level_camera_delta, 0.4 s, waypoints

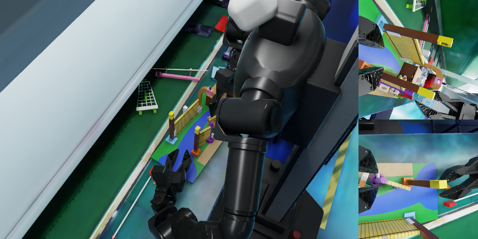R 139 1104 765, -32 86 -40, -79 -1 62, 20. L 10 1158 639, 27 18 95, 94 -25 -22, 29. Camera 1265, 0 83 56, 100 0 0

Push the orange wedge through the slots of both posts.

R500500500500500500499 L478506493470460492501
